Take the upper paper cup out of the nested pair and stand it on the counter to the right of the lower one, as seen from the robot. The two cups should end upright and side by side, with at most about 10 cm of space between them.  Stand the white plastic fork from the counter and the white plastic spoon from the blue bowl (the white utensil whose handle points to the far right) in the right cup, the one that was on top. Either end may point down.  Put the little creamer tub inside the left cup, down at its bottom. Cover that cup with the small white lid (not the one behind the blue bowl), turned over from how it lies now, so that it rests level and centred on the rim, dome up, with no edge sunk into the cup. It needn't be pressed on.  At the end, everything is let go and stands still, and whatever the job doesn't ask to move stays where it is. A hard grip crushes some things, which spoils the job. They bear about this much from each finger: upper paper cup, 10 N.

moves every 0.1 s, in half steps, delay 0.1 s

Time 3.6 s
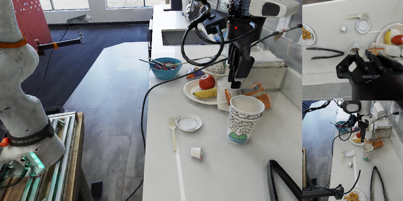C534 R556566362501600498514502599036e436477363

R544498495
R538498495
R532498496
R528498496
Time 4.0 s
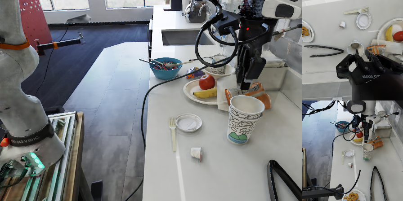C534 R562567362501600498514502599036e442480363

R526496496
R524496496
R520496497
R514496497
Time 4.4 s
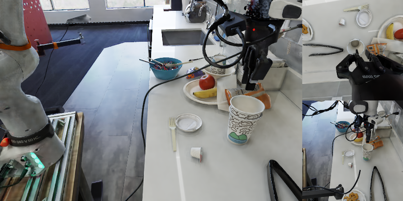C534 R565568361501600498514502599036e445482363

R510496497
R506494498
R504492498
R502492498
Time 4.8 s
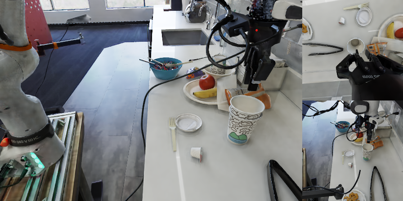C534 R566568361501600498514502599036e446483363

R502494498
R502494498
hold
hold
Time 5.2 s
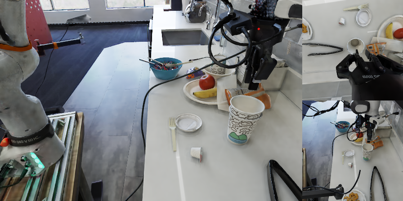C534 R566567361500600500513500599036e447484363

hold
hold
hold
hold
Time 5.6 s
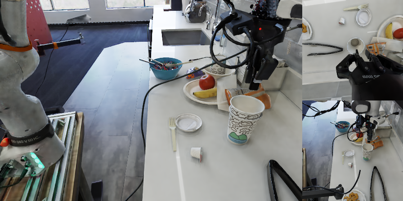C534 R567567361499600500513500599036e448484363

hold
R495520492
R491538485
R491540483
R493544480
R495542482
R497540484
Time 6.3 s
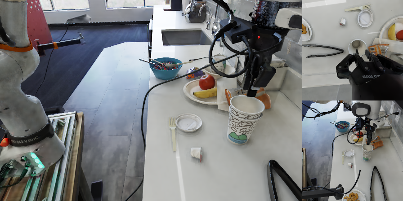C534 R565572359497600500513500599036e448485362

R497536486500500494500
R497530490500500494500
R498526494500500494500
R500524496500498494500
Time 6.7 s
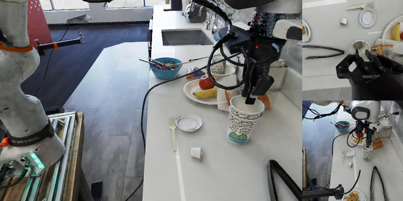C534 R565576357497600500513500599036e449485362

R500526498500498494500
R500526496
R500522496
R500516498
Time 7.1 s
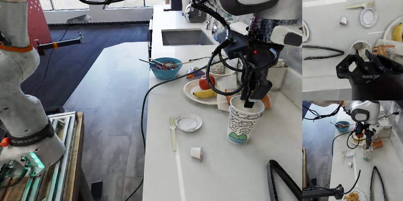C534 R564579357497600500513500599036e449485362

R502510498
R502506498
R502504498
R502506498
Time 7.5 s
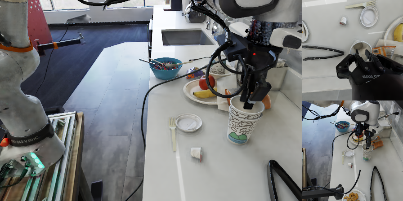C534 R564580357498600500513500599036e449485362

R500504498
R496502498
R494498498
R494494498
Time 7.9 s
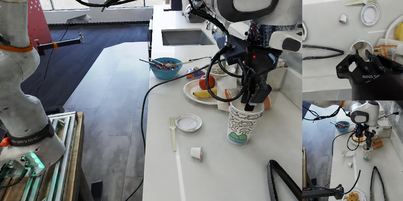C534 R565582357500600500513500599036e449485362

R494492500
R496494500
R498496500
hold
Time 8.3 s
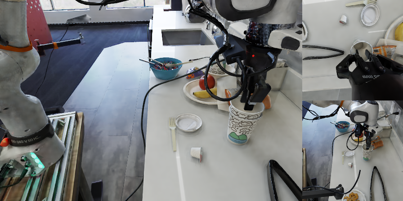C534 R565581356500600500513500599036e448484362

hold
hold
hold
R502508500500500500511
R502514498500500500511
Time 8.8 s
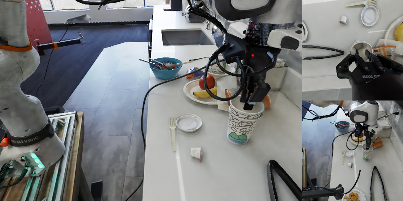C534 R564580356500600500513500599036e448484362

R502522498500500500510
R504526498
R506524500
R508524499
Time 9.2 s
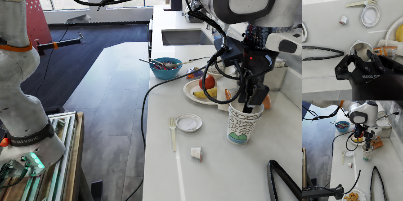C534 R564582356500600500513500599047e448484362

R510526499
R510526499
R510526499
R510522499
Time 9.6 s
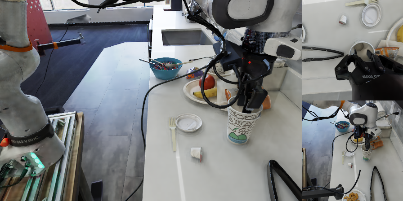C534 R563585356500600500513500599047e448485362

R508516499
R508516499
R508514499
R508514499
R508514499
R506514500
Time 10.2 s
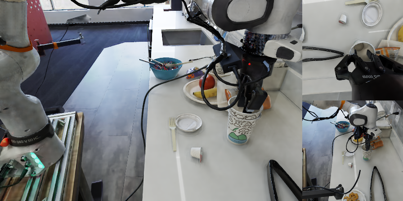C534 R564586356500600500513500599047e448485362

R504512500
R504510500
R502508500
R502470500
R500430500
R500390500
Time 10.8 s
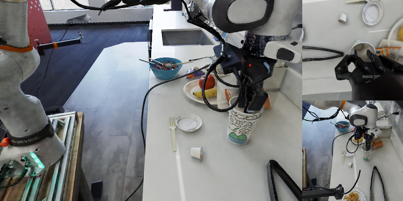C534 R565585356501600500513500599047e448485362

R498358502
R492340503
R488336503
R486378501
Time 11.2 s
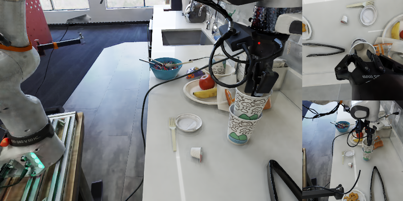C534 R566570356501600500513500599047e447484362

R488422501
R488460501
R490480501
R490484501
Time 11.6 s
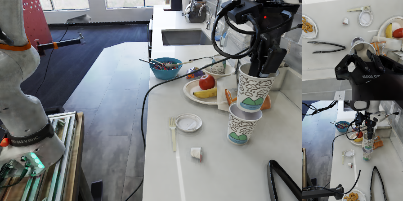C534 R566560356501600500513500599047e445482362

R490482501
R494482500
R496484500
R498488500
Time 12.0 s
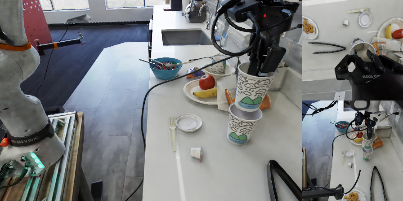C534 R565559356500600500512500599047e445482362

R498494500
hold
hold
hold
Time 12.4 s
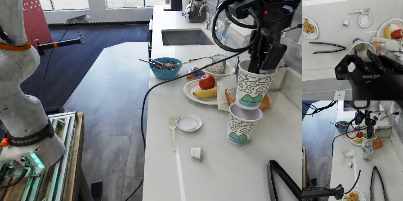C534 R565558356500600500512500599047e445482362

hold
hold
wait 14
R498500470
R496502440
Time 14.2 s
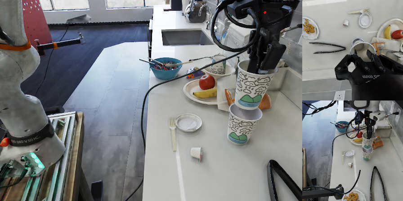C534 R564558356500600500512500599047e444482361

R494502420
R493502406
R493502402
R494502410
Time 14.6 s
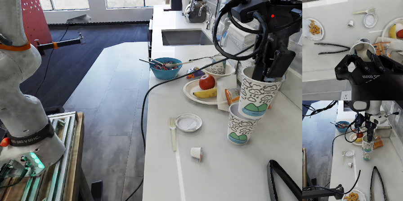C534 R563558345499600499514501599047e444482359

R496516414
R496530418
R502530442
R507554461
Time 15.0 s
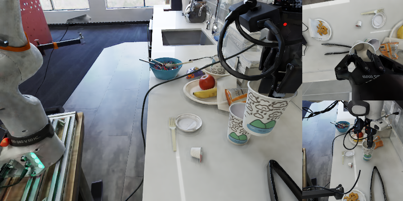C534 R560560330498600499514502599047e444482355

R515574479504496496500
R517576489504496496500
R518588493
R518592495
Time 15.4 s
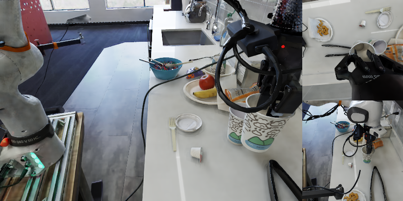C534 R559569327498600498514502599047e445483354

R518590497
R518570497
R518560499504498496500
R518550499504498496500
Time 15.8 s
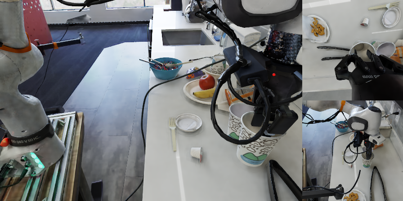C534 R559580327498600498514502599047e447484354

R518544499504498496500
R518540499504498496500
R518536499504498496500
R518532499504498496500
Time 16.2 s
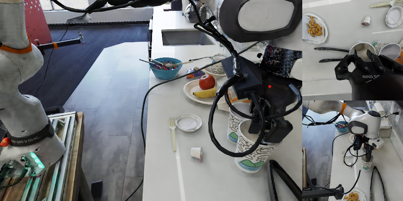C534 R559585327498600498514502599047e448485354

R518530499504498496500
R518530499504498496500
R518530499504498496500
R518528499504498496500
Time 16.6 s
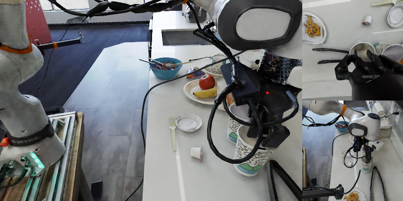C534 R559588327497600498514502599047e449486354

R520522501504498494500
R520516501504498494500
R518512501504498496500
R518510501506498496500
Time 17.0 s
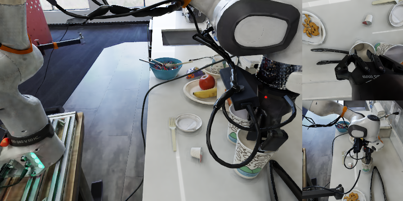C534 R559591327498600498514502599047e449486353

R518508501506498496500
R516508499
R514506495
R510502495
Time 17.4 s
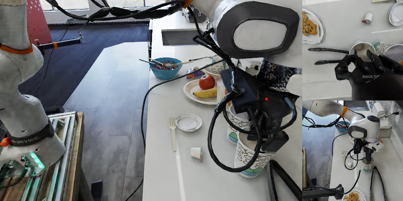C534 R560592327500600500513500599047e450487353

R508500497
R506498500
R504498502
hold
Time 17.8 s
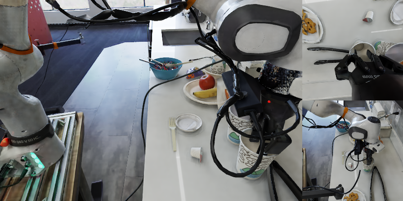C534 R562592327500600501513499599047e451487353

hold
R496500502
R496500502
R496500502
R496500500
R496500500
R496500500
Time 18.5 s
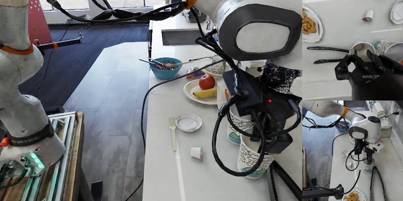C534 R562592327500600501513499599047e451487353

R496500500
R496500500
R496500502
R496498502
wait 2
R498498500500500500489
R498498500500500500489
R498498500500500500491
hold
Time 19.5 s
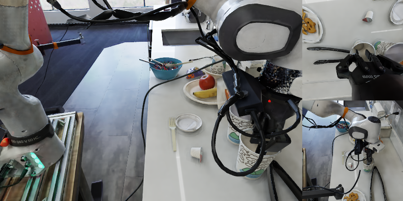C534 R562592327500600501513499599036e451487353

hold
R500500500
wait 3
R500462500
R500424500
R494398502498492498500
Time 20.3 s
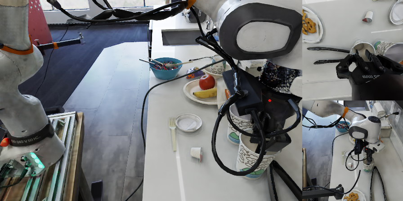C534 R562590327499600501513499599036e450487353

R488384503498484498500
R480412505496476498519
R476444504494470498519
R476478504494468498517
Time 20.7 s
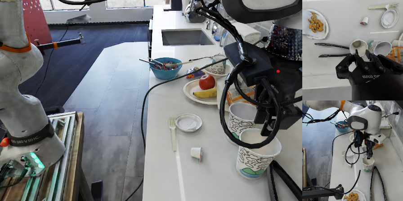C534 R561575328501600501507499600043e446483354

R472498504492464499508
R468508504490462499500
R466506504490458497500
R466506506489456493500
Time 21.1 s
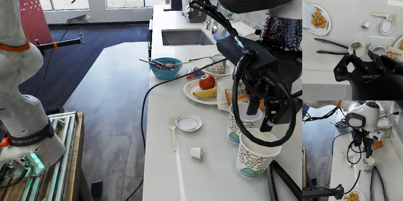C534 R557573330500600500491500600055e442481355

R466504506489452493500
R464504507489452491500
R464504507489450491500
R464506507487450491500
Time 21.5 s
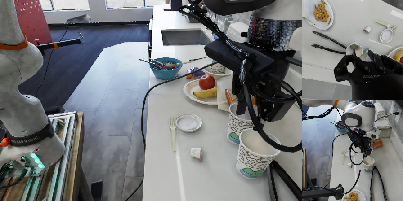C534 R553574332502600499467502594055e437478356

R462506505487450491500
R462506505489452491500
R464506505489452491500
R464506503489454491500
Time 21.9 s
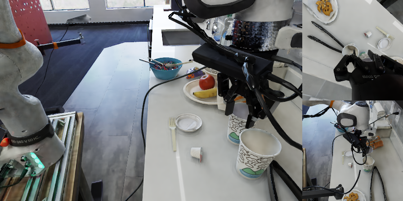C534 R548575334505600497447505585055e432475357

R466506502489454491500
R468506502489456491500
R470506502489458491500
R470506502489460491500
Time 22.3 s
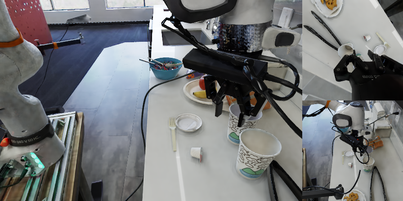C534 R544576336507600496433507574055e427473358

R472506500489462491500
R472508500489464491500
R474508500489466491500
R472510500489464491500
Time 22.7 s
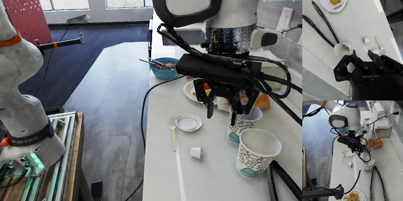C534 R540578337509599496421510560055e423471359

R470514502489462491500
R458532507489460491500
R453546509489460491500
R451552512491462491500
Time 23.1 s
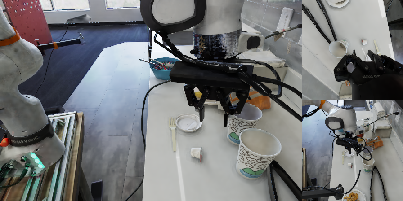C534 R535582339512599496412512546055e419470360

R462538507491472491500
R472532504493482492500
R480526503493488492500
R486524503493492492500
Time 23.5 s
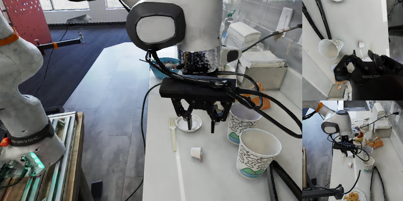C534 R530589341513599496408513537055e417470360

R488522501493494492500
R490518501495494492500
R494516498495494492500
R496514498496494494500
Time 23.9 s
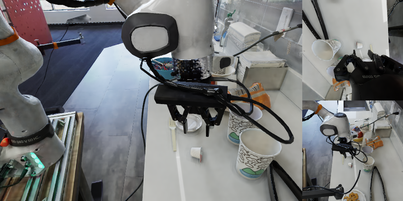C534 R528592342513599496408514537055e417470360

R496514500496494494500
R498514500496494494500
R500512500495494492500
R504508498495494492500
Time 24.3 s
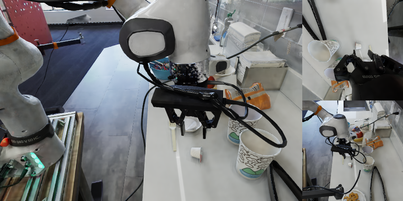C534 R526594342513599496408514537055e417470360

R506504498495494492500
R506500498496494494500
R508500497496494494500
R508500497496494494500
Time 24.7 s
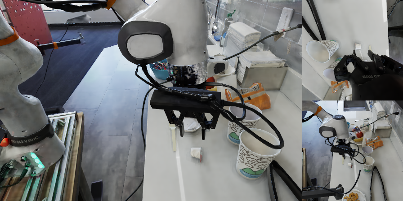C534 R526595342514599496408514537055e417470360

R506500496496496494500
R502500494
R500500494
R498498496
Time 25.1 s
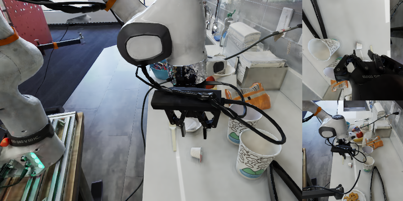C534 R527595342516599494408517534055e417470360

hold
hold
hold
hold
hold
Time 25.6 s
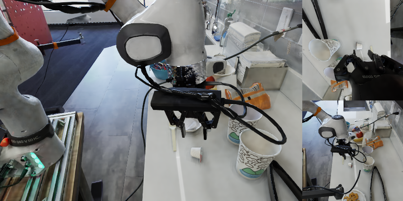C534 R527595342517598494408518534055e417470360

hold
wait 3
R504522498
R508540497500504502500
R510552495
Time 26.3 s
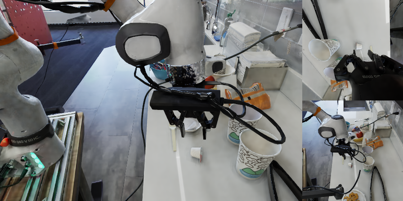C534 R526595342516598494408517534055e417470360

R514548495
R516548495
R516542495
R516538495
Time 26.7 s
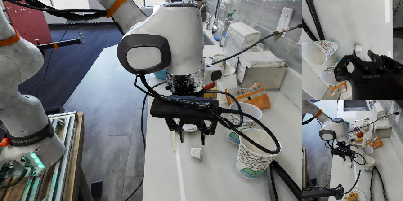C534 R526601342516599494408517535055e420471360

R516530495
R514528495
R514526495
R514528495
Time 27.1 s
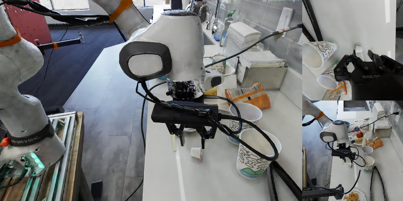C534 R527604342516599494408517535055e423472359

R514530495
R514528495
R514524493
R512518493
